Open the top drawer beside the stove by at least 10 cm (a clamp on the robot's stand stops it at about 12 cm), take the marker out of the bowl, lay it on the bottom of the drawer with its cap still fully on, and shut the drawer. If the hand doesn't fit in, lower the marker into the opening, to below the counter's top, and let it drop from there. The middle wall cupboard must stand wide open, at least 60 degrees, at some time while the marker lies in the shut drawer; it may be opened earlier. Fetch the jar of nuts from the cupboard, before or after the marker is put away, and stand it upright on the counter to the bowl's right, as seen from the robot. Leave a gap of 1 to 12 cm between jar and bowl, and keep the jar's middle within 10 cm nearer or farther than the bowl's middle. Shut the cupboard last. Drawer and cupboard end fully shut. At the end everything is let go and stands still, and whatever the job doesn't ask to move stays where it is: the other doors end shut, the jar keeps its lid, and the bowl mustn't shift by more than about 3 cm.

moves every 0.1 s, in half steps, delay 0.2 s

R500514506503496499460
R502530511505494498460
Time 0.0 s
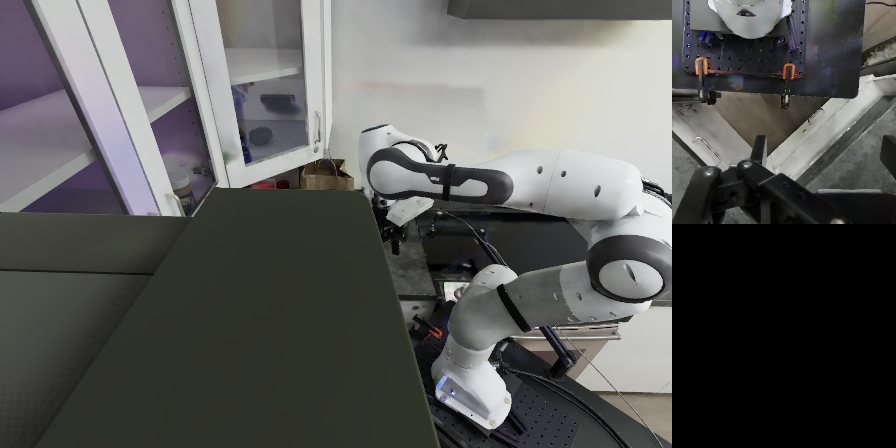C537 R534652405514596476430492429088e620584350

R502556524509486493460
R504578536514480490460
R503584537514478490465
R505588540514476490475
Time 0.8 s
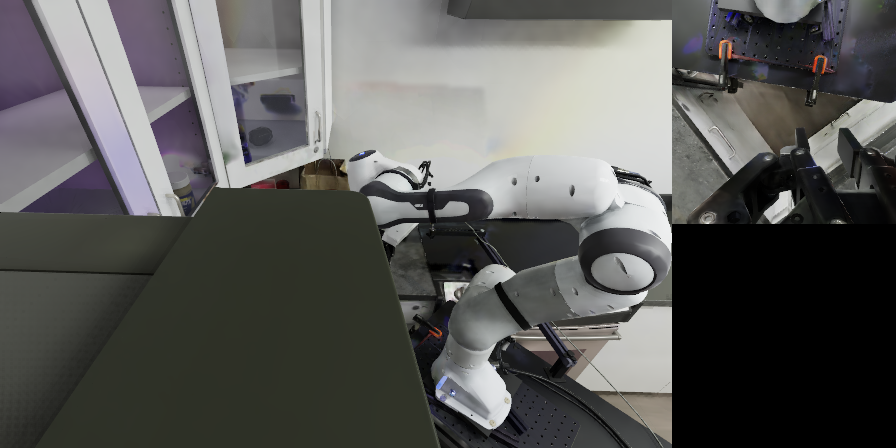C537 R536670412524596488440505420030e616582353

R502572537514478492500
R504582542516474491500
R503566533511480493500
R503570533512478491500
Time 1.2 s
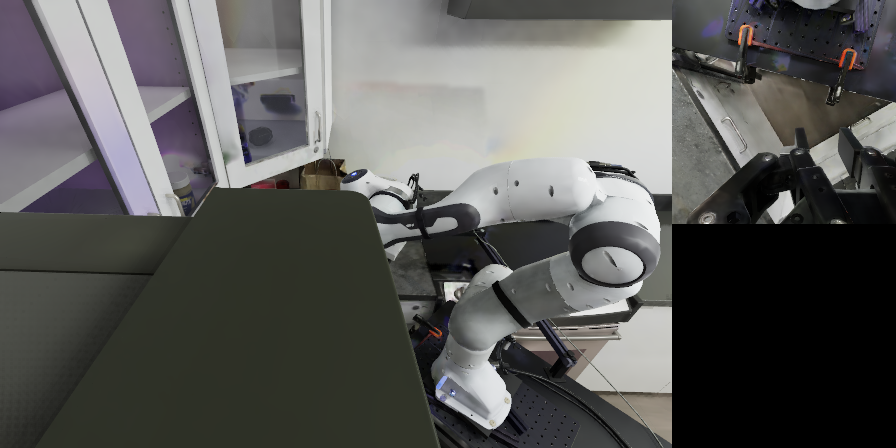C537 R537682417530595497449514415031e612579356

R502572537512478491500
R502582541514474490500
R503566533512480491500
R502570535512480491500
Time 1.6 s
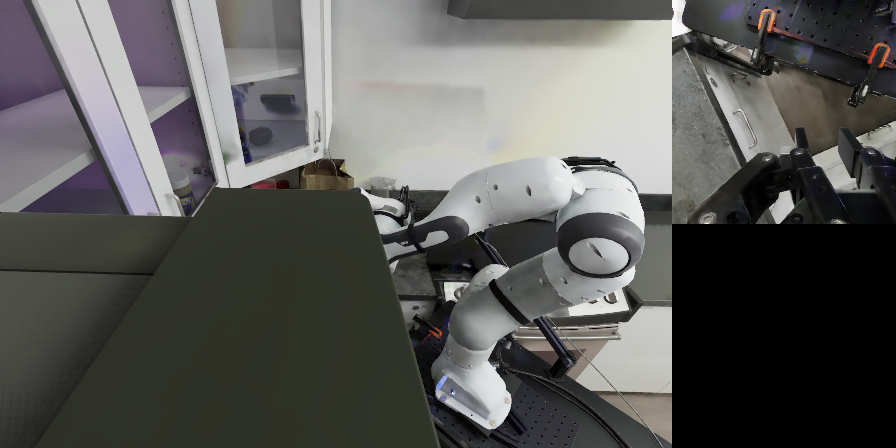C537 R537692421533594505457520412031e607578359

R502574541514482492500
R503584546516480491500
R504568536514486492500
R502574535512486491500
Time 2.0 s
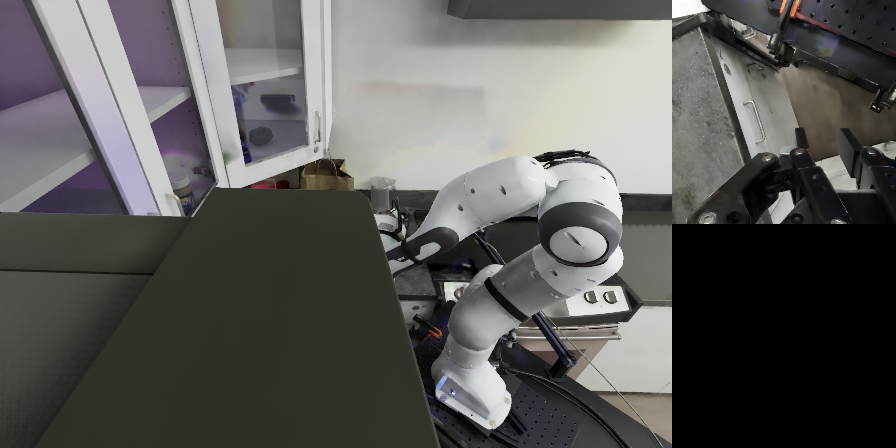C537 R537702425536592514468527409031e600576363

R501576539514484492500
R499586542516482491500
R499570532511488493500
R498576529511488493500
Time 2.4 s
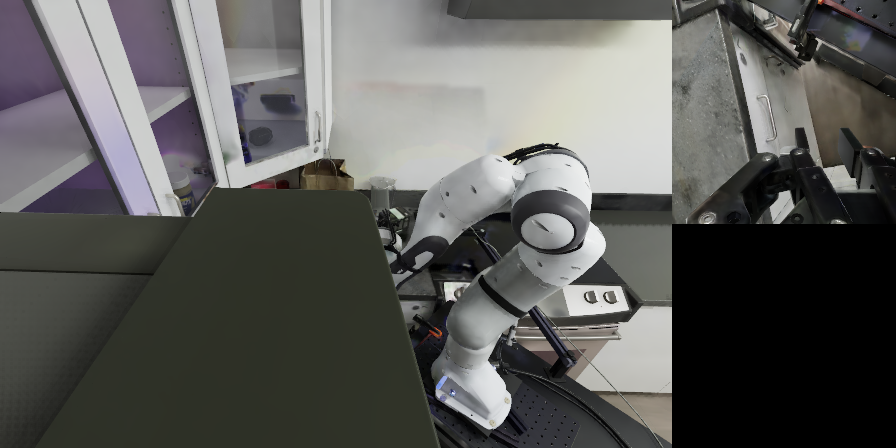C537 R539712430539589524478535409031e591574370

R496580535511486493500
R496588541514482492500
R493572531508488495500
R488578532508488495500
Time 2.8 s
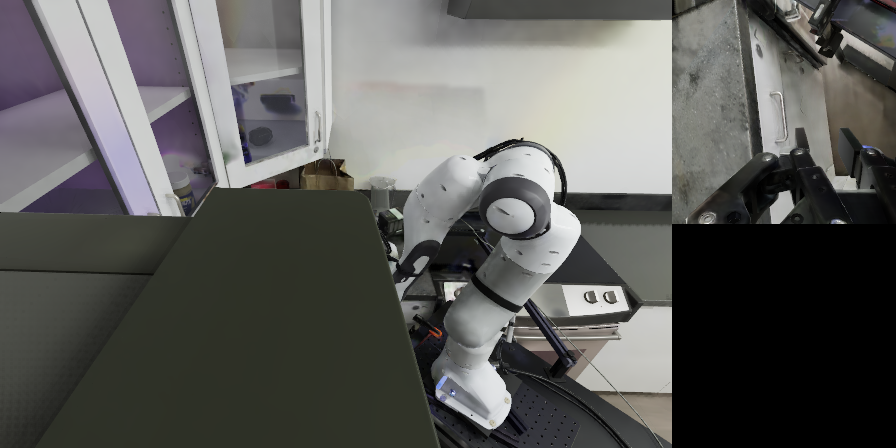C537 R541724435541584535489542410031e579575381

R484582537511486493500
R484590543514482492500
R488576532508488495500
R491580535509490493500
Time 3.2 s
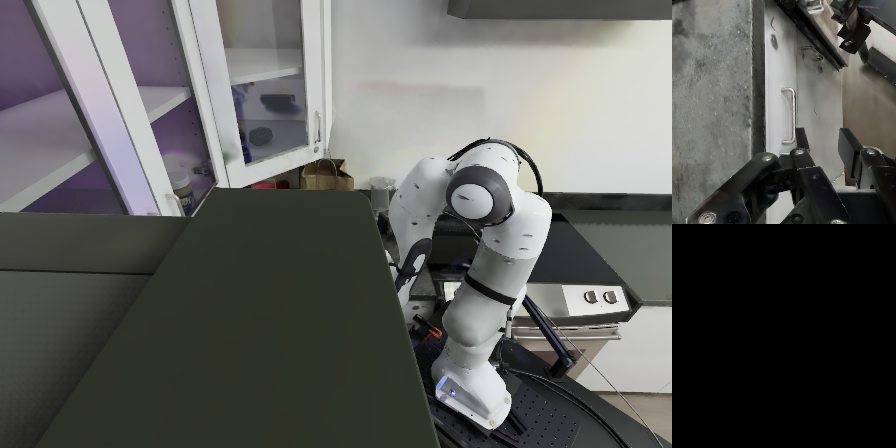C537 R540733438541581543499547412031e571578391

R494582545512488491500
R496588552516484491500
R498574542514488492500
R496578541514488490500
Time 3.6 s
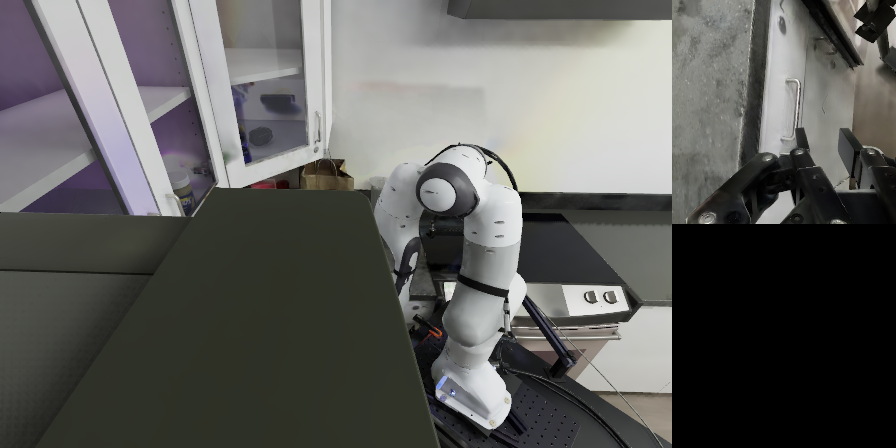C537 R540744442540578549508550414031e561585403

R492582544516486491500
R491584548519482490500
R494572540515486493500
R495568537515488493500
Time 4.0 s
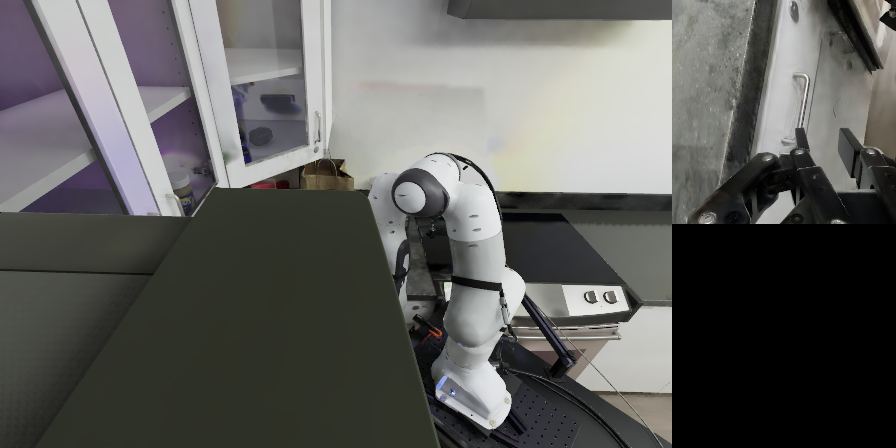C537 R541755447539573556517554418031e551594412

R493558536515490495500
R493548536514490497500
R492542533512490496500
R493534530511492498500
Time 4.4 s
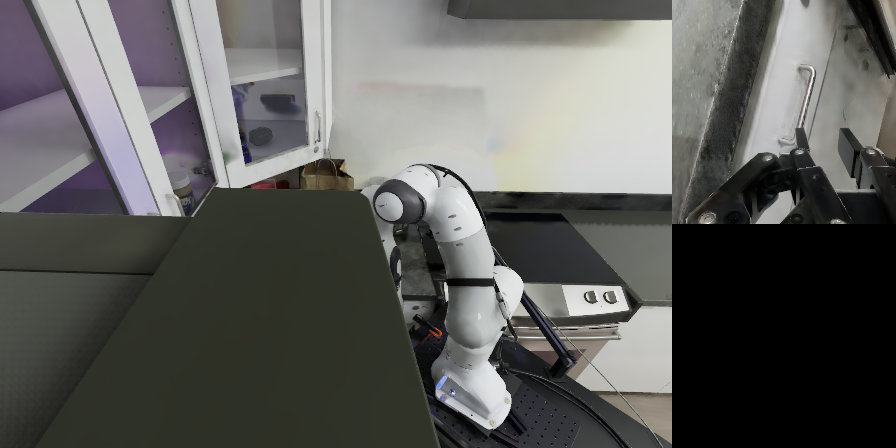C537 R541764449539569561524557421031e544603418

R494526528511494498500
R493522525509494499500
R494518523509494499500
R494516523509494499500
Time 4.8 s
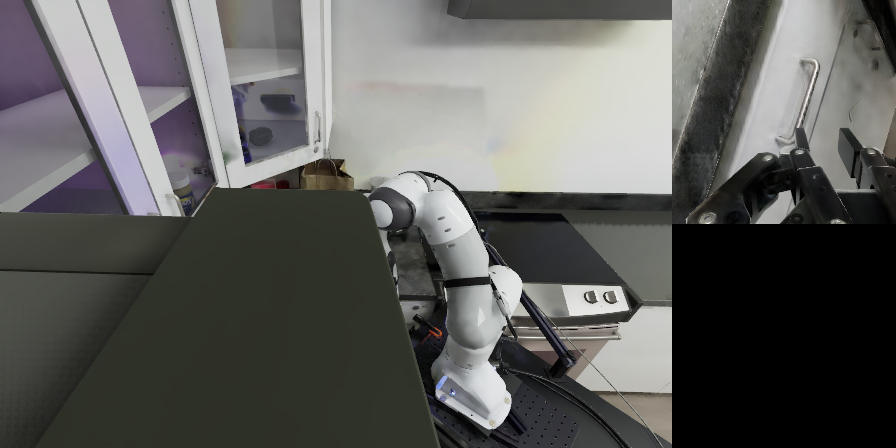C537 R541769451538567564528558423031e540609420

R496516524511496500500
R495512519508496501500
R496508518508498501500
R496502516508498503500
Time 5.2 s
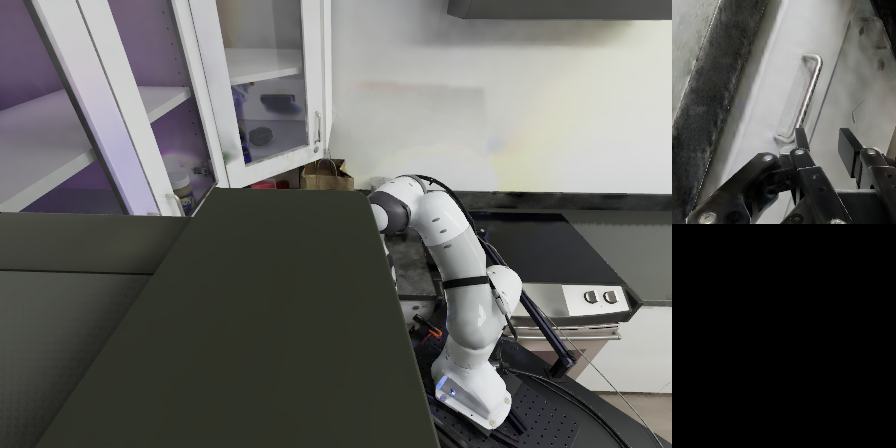C537 R541772453537565566530559425031e538612421

R494498517508500503500
R495496515508500503500
R495494515506500502500
R496496511
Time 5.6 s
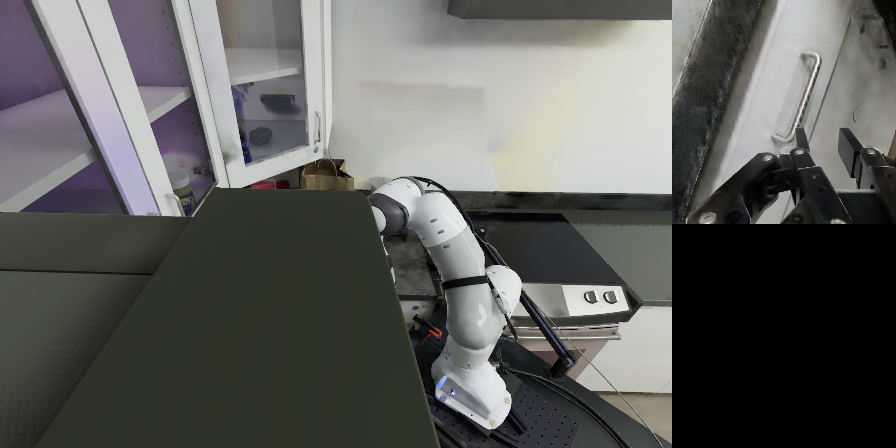C537 R541772453537565567530559425031e537613421

R497498508
R501500504
hold
hold
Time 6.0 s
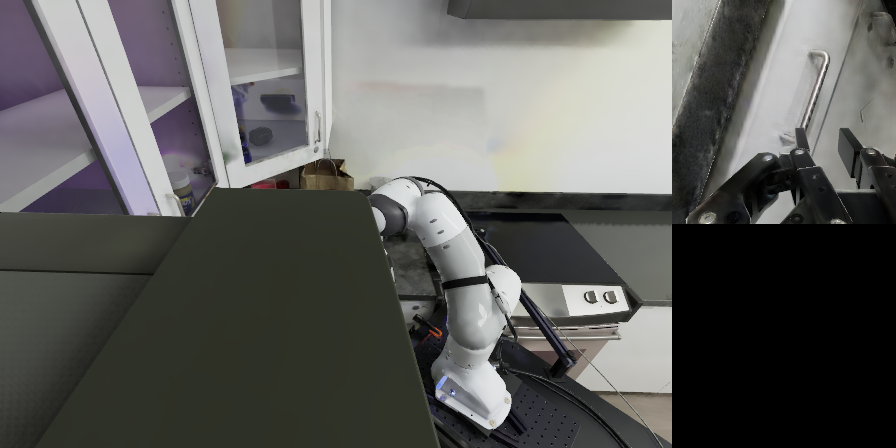C537 R541772455536564568530561427031e537613421

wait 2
R504506508
R506512513
R514528531
R522540540
R521540535
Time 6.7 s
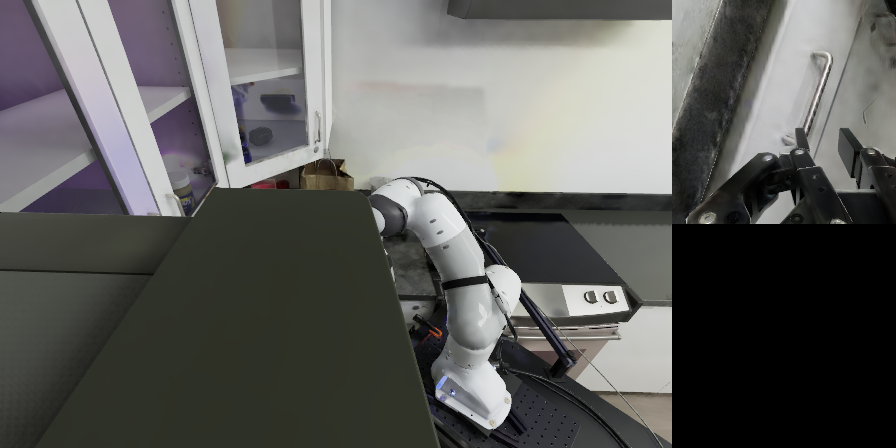C537 R541773456536563569530562427031e537615422

R521542531
R516540525
R513536522
R512532519495502502500
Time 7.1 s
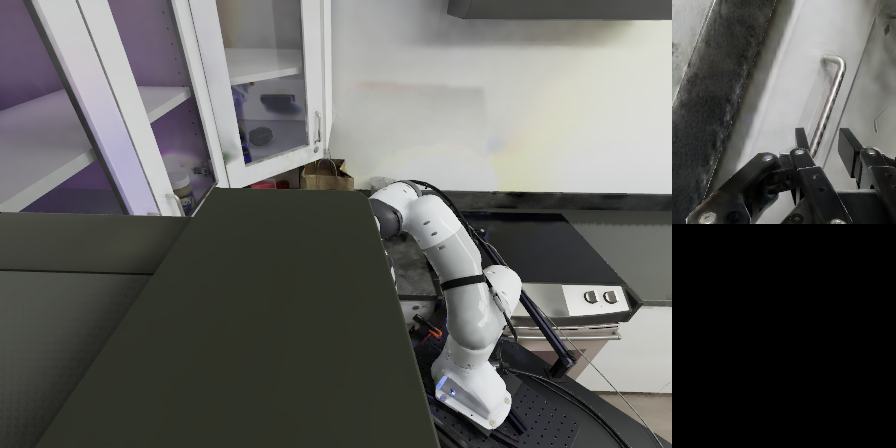C537 R544777462536562570531563429031e536619424

R510528514495502502500
R509526510493502502500
R508524507493504502500
R508524507493504502500
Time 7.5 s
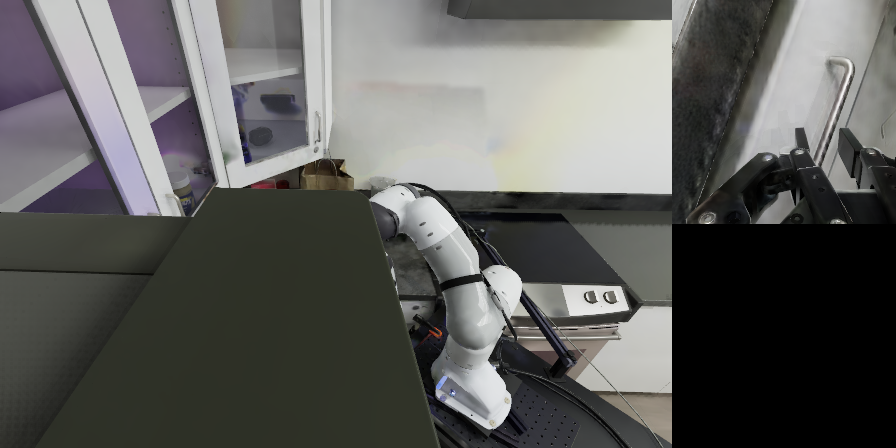C537 R546780466536561571532563429031e536622426

R507524509492504504500
R507520505492502504500
R504516499492502504500
R504512495492504504500
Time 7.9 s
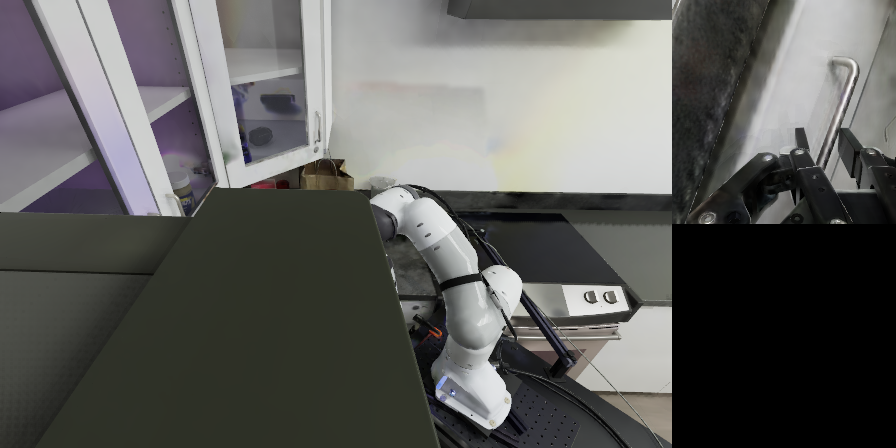C537 R547782468536561571532563430031e536624427

R502510494492504504500
R500510494492504504500
R500510494492504504500
R502508494493504502500
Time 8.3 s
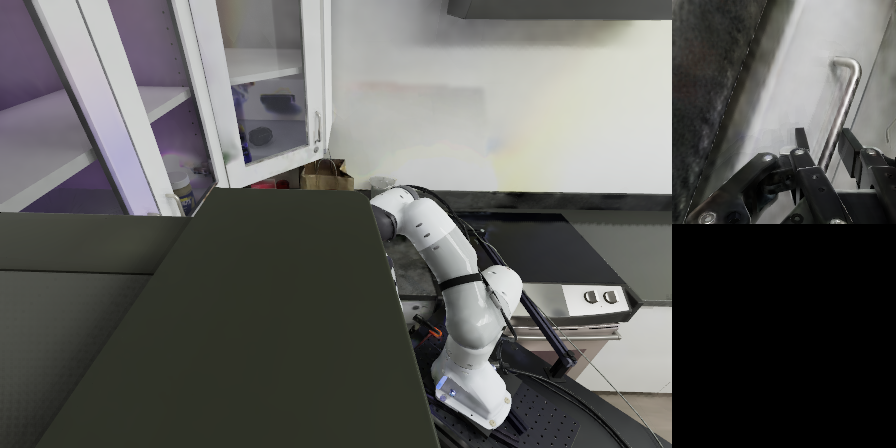C537 R547783468536561571532563429031e536624428

R503504497
hold
hold
R496498499
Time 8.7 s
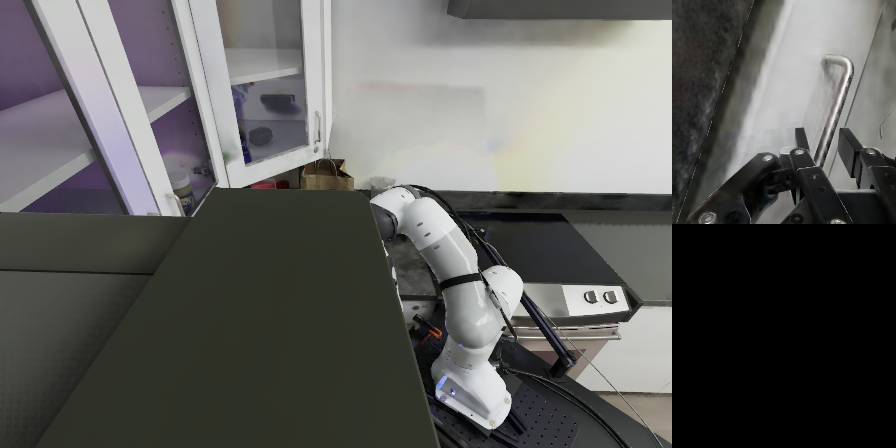C537 R548784467536564568529562427031e537624429

R496498499
R496498499
hold
hold
hold
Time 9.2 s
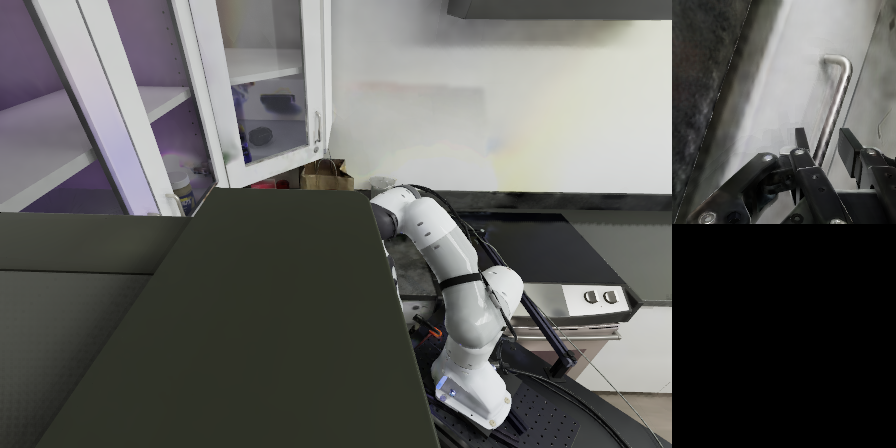C537 R547784467536564568530561427031e537624429

hold
hold
hold
hold
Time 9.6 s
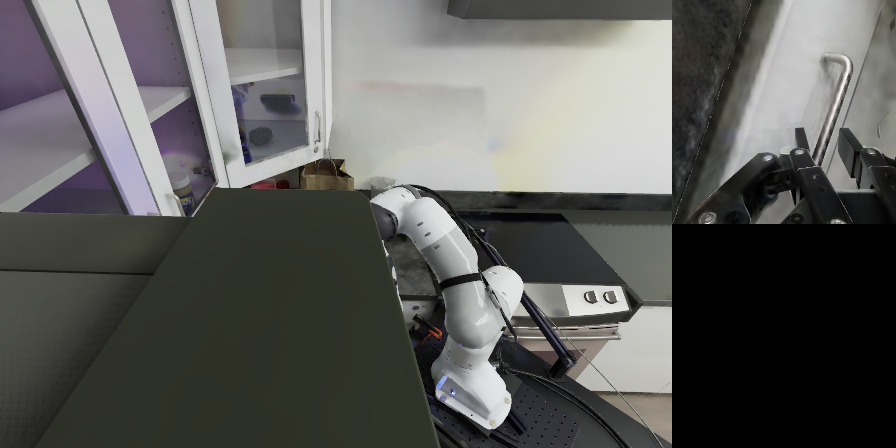C537 R547784467536564568530561427031e537624429

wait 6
R500496500500500500470
R500496500500500500470
R500496500500500500473
R501500496500500500483
R501500496500498500483
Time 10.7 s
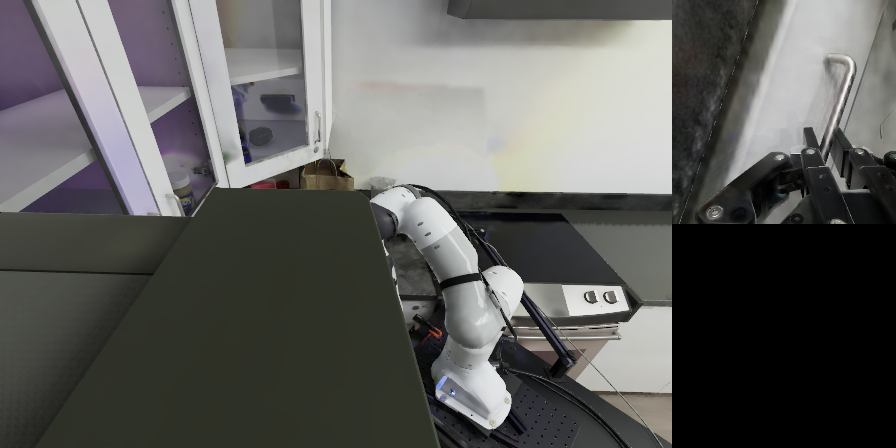C537 R547783468536564568530561427017e537624429

R501500496500498500483
R501500496
R501500496
R501500496
R501500496
R502500490
R501500485
R500498464492498499490
R499498444483498500490
R498498416470498500490
R498498395458500499490
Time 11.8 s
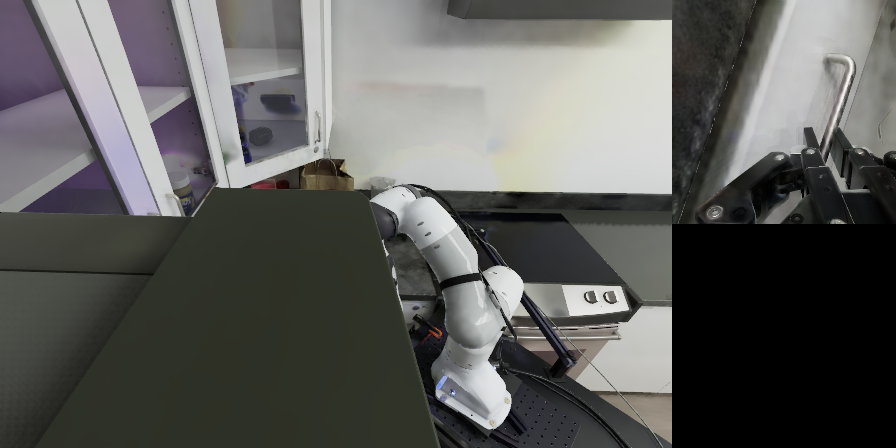C537 R547783465536565567530560426017e538623429

R497498384456500499490
R497498386460498498490
R498498406470496500490
R499498421479496499490
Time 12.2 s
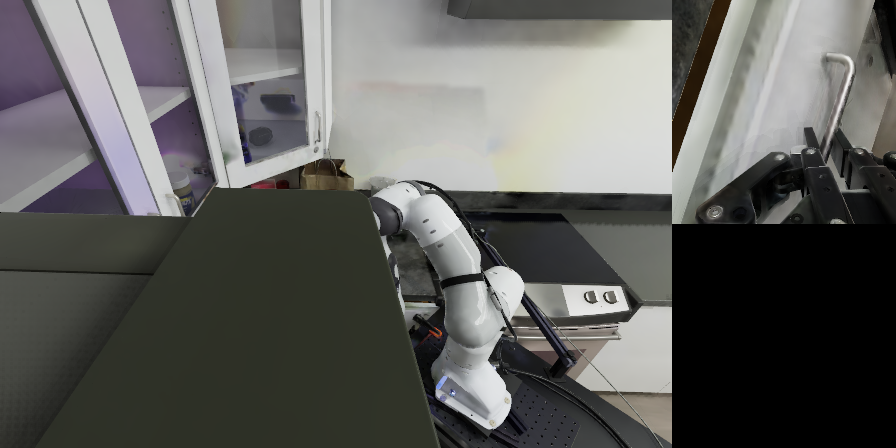C537 R546784452536575555528548417017e539619428

R500498436486496497490
R500498447491498497490
R499498455492498497490
R499498461492498497490
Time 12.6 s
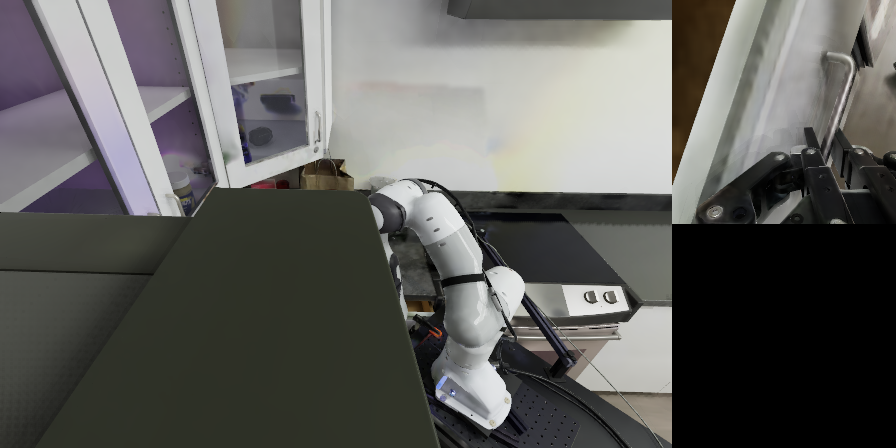C537 R546784444535578551529543415017e540618428

R501498468494498498490
R500498470
R501498468
R500498466
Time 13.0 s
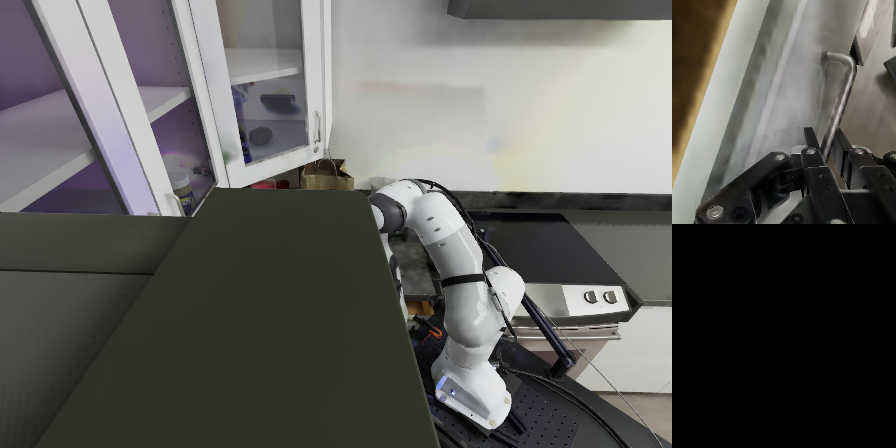C537 R546784440535579550529542414017e540617427

R501498468
R499498472
R501498479
R501498485
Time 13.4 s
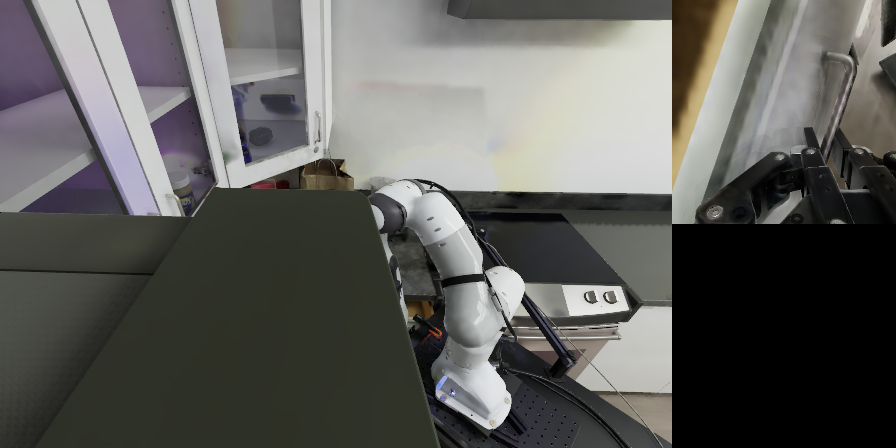C537 R546784438535580549529541413017e539617427

R500498487
R500498489
R500498489
R501498492
R500498494
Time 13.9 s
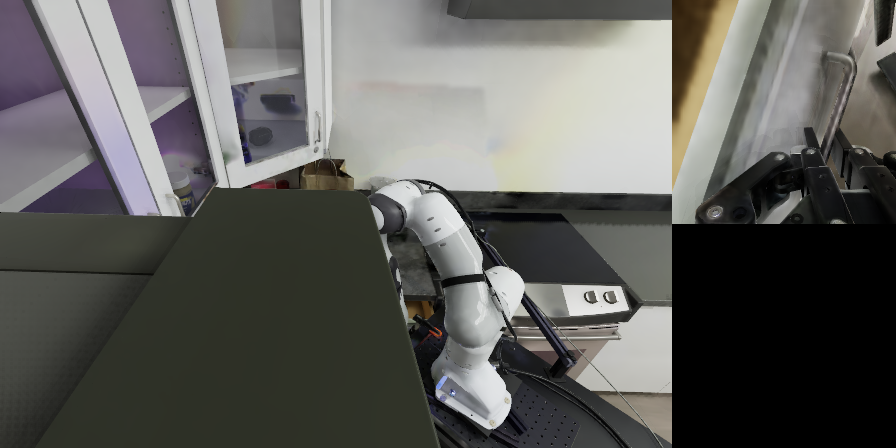C537 R546784436535580549529541413017e539617426

hold
hold
R501498504
R501498504
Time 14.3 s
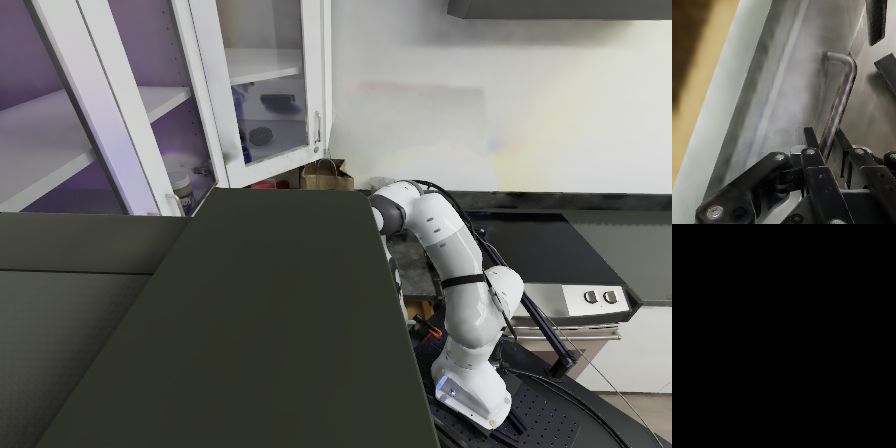C537 R546784435536580549529540413017e538617425

R501498504500500500514
R501498504500500500511
R499494502500500500511
R494488506
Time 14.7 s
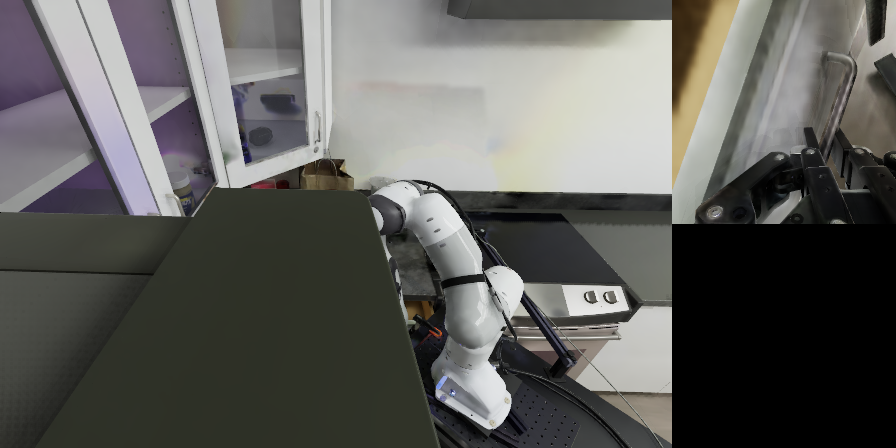C537 R546784435536580549531540413025e538617425

R486464508
R482442504
R468408505499506508500
R456382510496506511500
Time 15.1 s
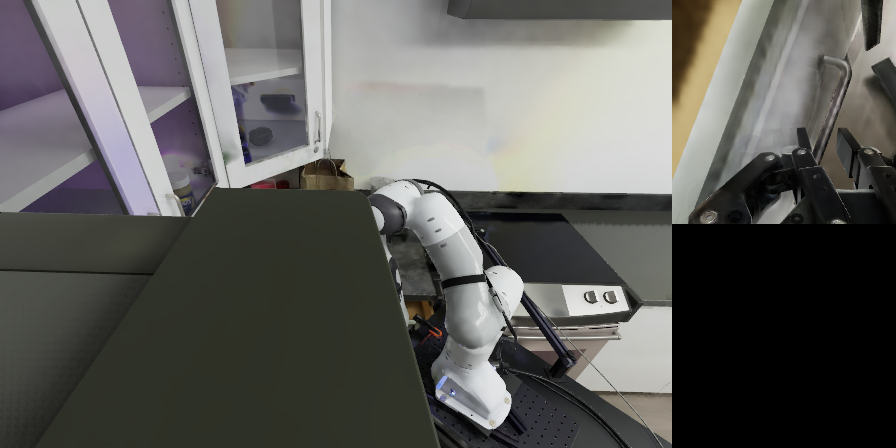C537 R546781433536579549532539413028e539613423

R444358514492508516500
R439342520491510520500
R439334527489512524500
R443334534489514524500
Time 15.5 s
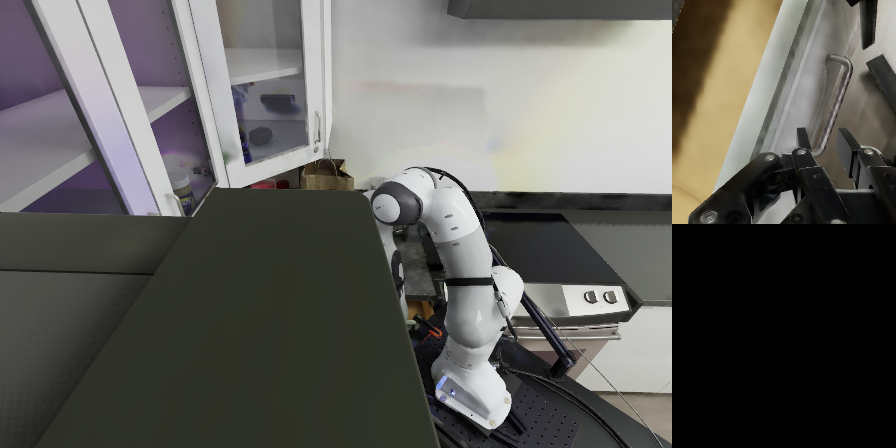C537 R539766432534582545530536411028e548600415

R443348558489518526517
R443364579489522526517
R447392593489522524514
R451418599492522523505
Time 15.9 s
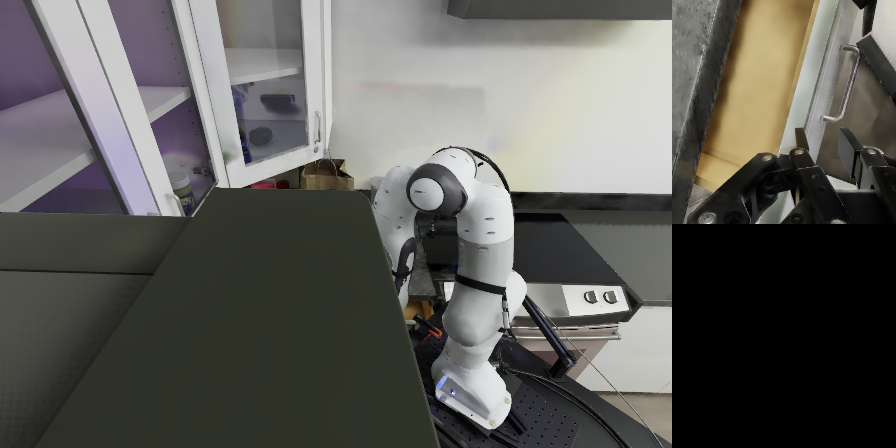C537 R530744436529588537520532407040e562584403

R454438598492522521500
R458460580495518515500
R455464584495520515500
R453464589492522516500
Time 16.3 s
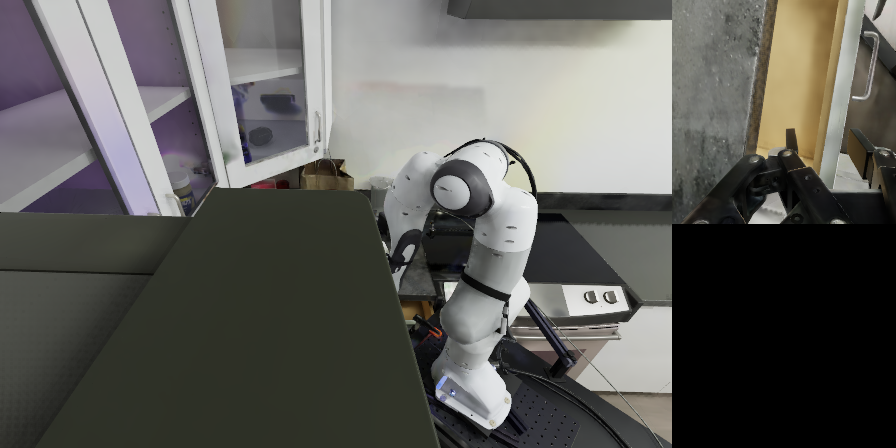C537 R525732448525592530508528404045e571579397

R449458600492524516500
R458464591495518513500
R458468598495520513500
R459474600493522512500
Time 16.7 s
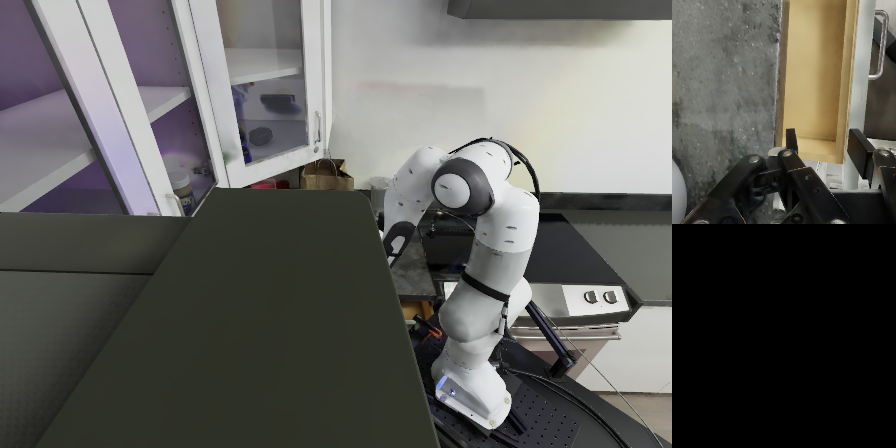C537 R520728456521595524500525403045e572579398

R456476610491524512500
R463486595493520508500
R462500599493520508500
R460512605492522510500
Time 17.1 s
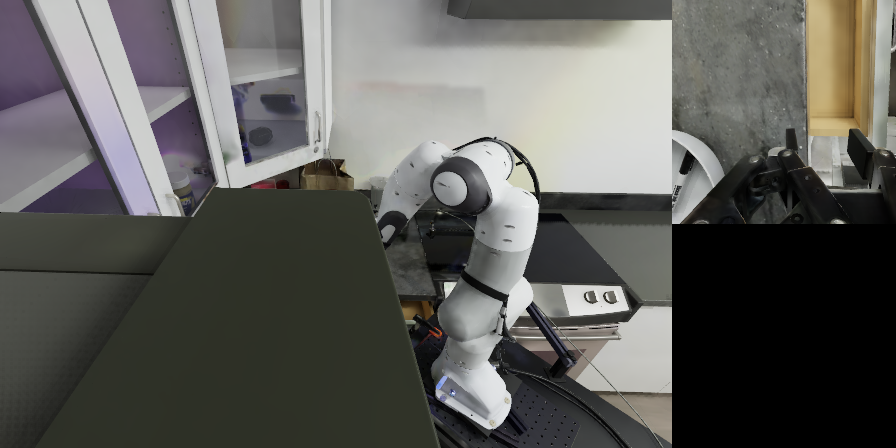C537 R514722466517597519490521403045e572580401

R456516616490524509500
R464516604491522507500
R463518608491522507500
R460520611490524509500
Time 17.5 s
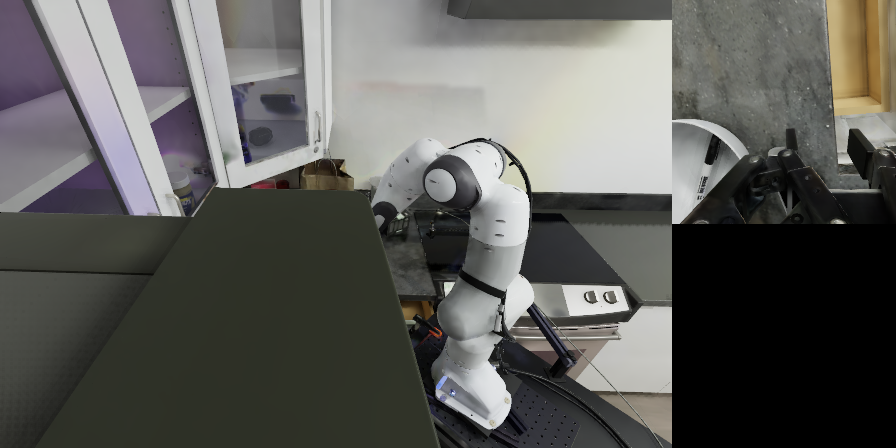C537 R509722475514598515483517403045e570583406

R454520620490524511500
R464520606493522508500
R464522610491522507500
R463524612490524509500
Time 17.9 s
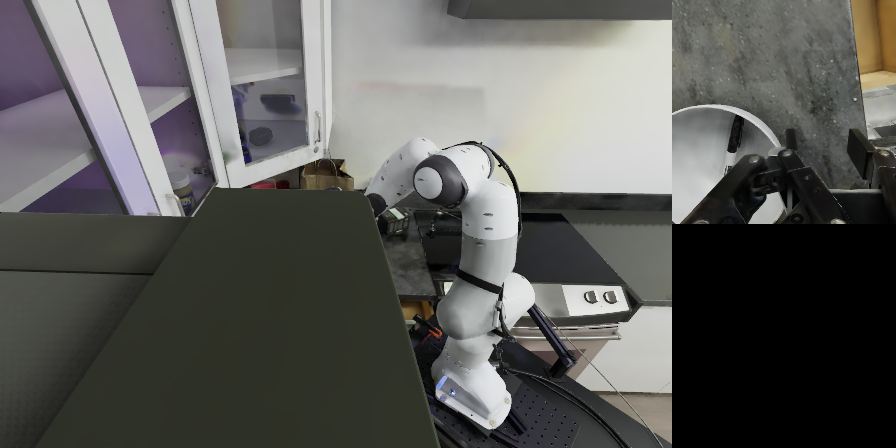C537 R504723485510599510475513404045e567588414

R461522618490524511500
R469522608491522507500
R474522601491520507500
R477522592492518505500
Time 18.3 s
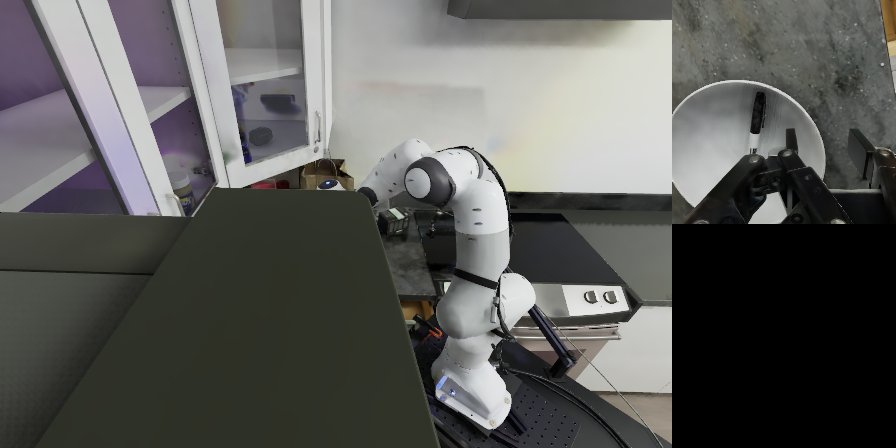C537 R498724496506600506467508406045e565593422

R479520586494518506500
R484518579494516504500
R489516572494514504500
R493516566495514502500
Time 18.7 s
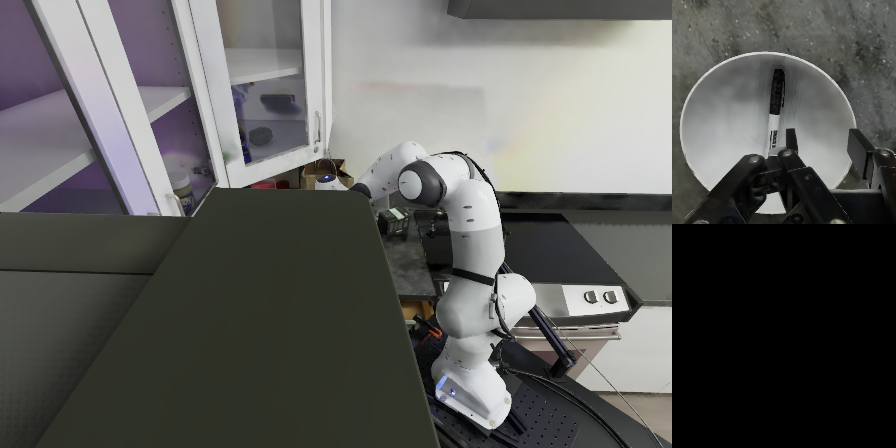C537 R494726503503600503462504408045e563598427

R497514561495512502500
R498514557497512503500
R501514556497512503500
R502514554497512503500
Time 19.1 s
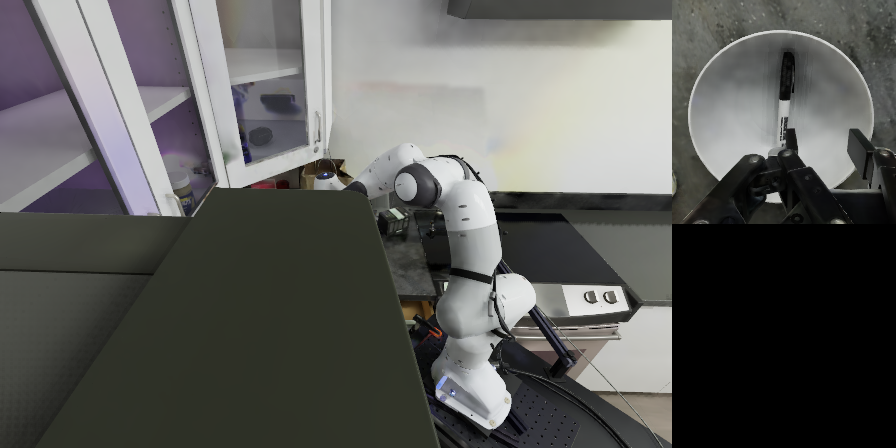C537 R492726507501600502459502409045e562602430

R505514551496512501500
R507512545496510501500
R511512540498510499500
R512512538498508499500
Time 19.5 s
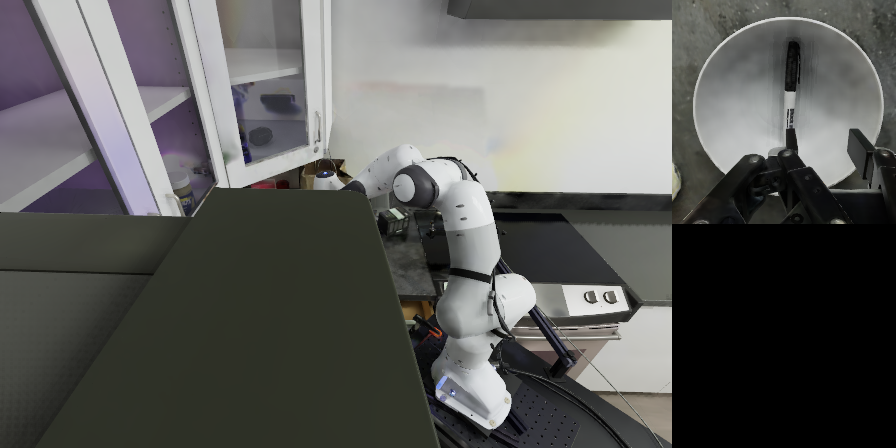C537 R491727509500600501458501409045e562603432

R513512535498508499500
R513510535498508499500
R511510534498508499500
R505506527500506500500
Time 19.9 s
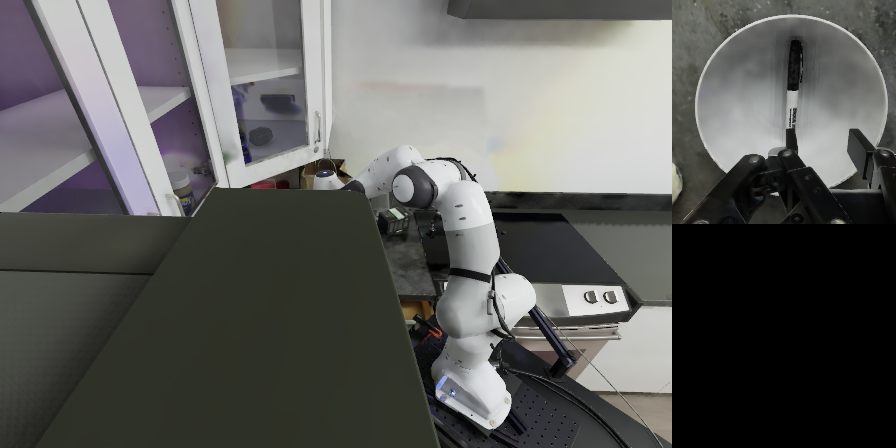C537 R491727511500600500457500410045e562605433

R500502517
R495498507
R496494499
R498494495
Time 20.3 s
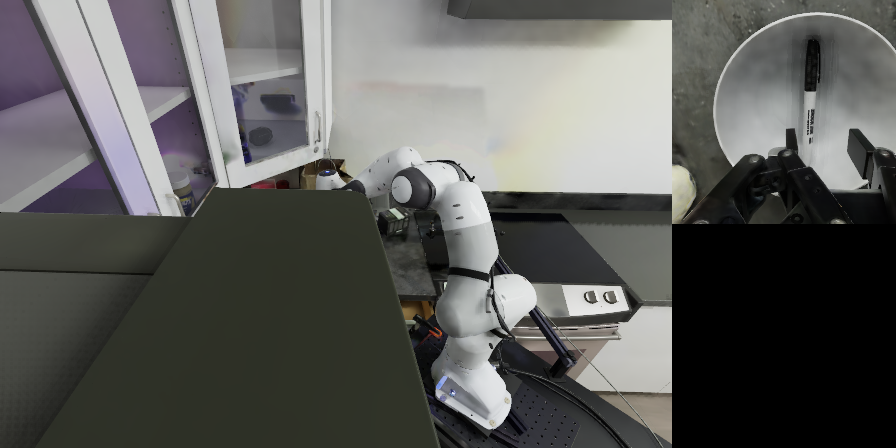C537 R492729515500600499455499411045e562607435

R498496493
R500496494
R502496494
R503496497
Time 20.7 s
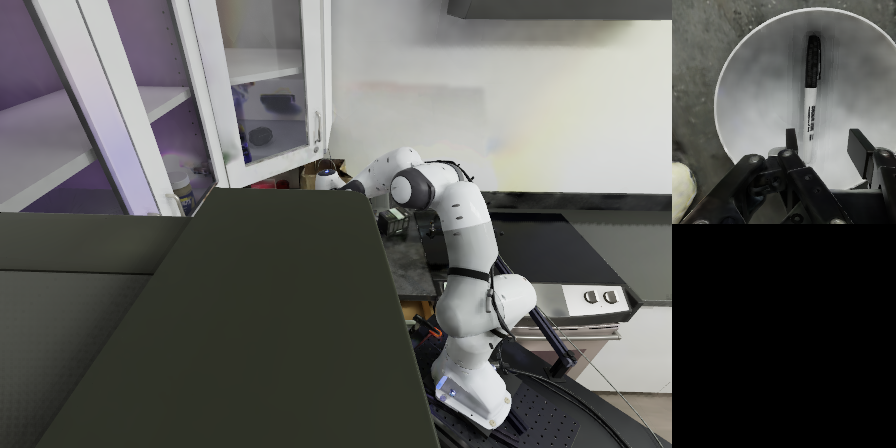C537 R491729515500600500455500411045e562607435

R505496498
R505496498
R505496498
R505496498
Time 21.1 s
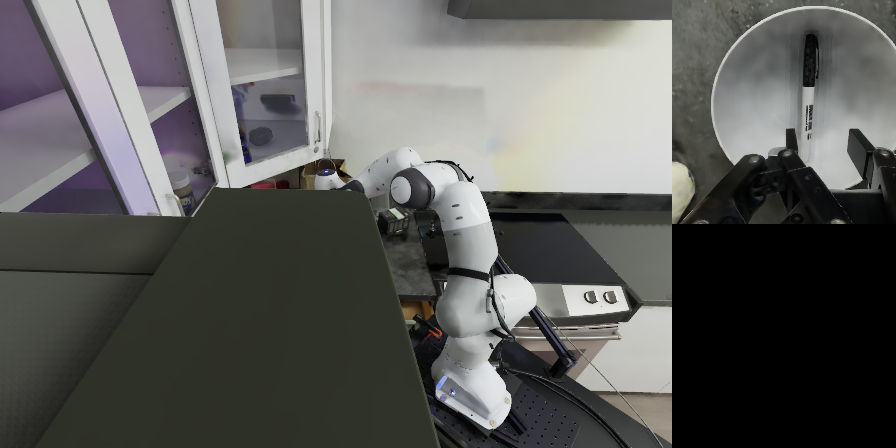C537 R491729514500600500454500411045e561607435

R505498498
R505500498
R505502498
R505502498
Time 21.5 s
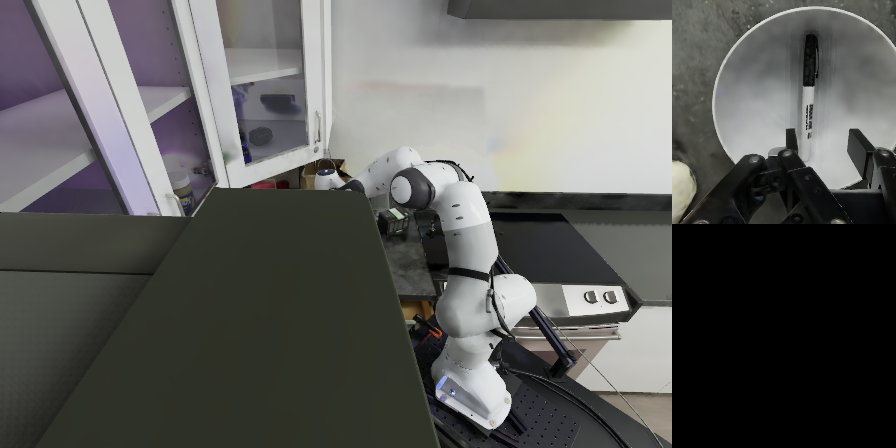C537 R491728514500600500454500411045e562607435

hold
hold
hold
hold
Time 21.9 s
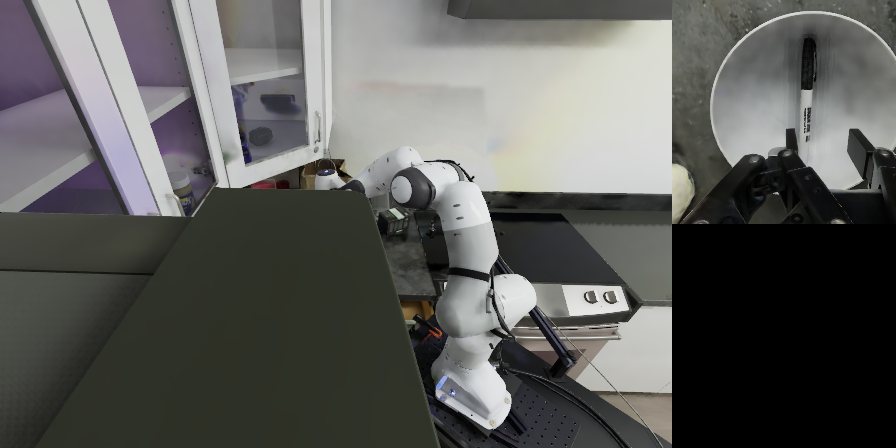C537 R492728514501600499454500411045e562607435

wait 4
R499512502
R499522502
R502546501
R501564503
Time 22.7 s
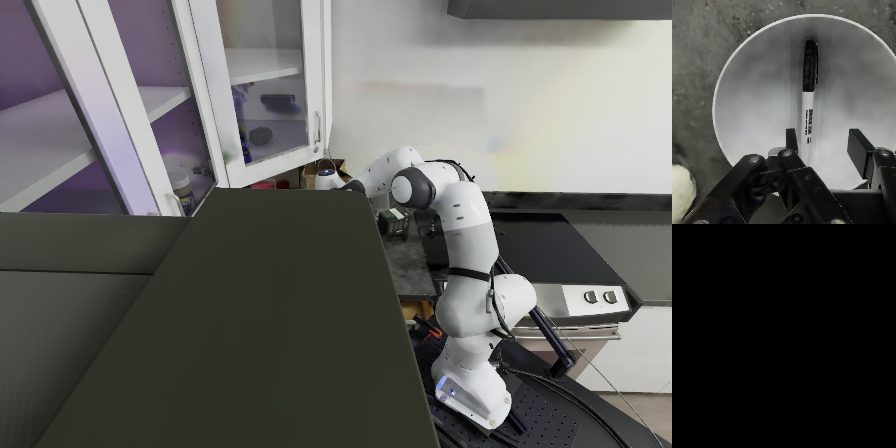C537 R493729514501600499455500411045e562607435

R499566504
R496568505
R493562508
R490554509
